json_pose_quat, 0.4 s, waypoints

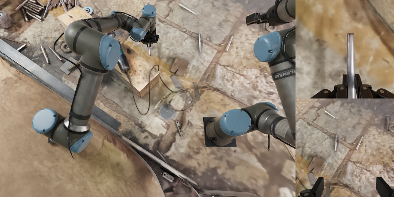R 367 -488 551, 48 0 -88, 0 -100 0, 88. L 601 -39 70, 0 0 -100, -11 99 0, 16. Camera -222 -30 1213, 36 0 -93, 1 -100 1
{"right": {"position": [0.367, -0.488, 0.551], "rotation": [0.002, 0.969, 0.001, 0.246], "gripper": 0.088}, "left": {"position": [0.601, -0.039, 0.070], "rotation": [0.002, 0.057, -0.998, -0.001], "gripper": 0.016}}

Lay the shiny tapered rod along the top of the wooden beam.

{"left": {"position": [0.640, 0.032, 0.120], "rotation": [0.005, 0.290, -0.957, -0.001], "gripper": 0.000}}
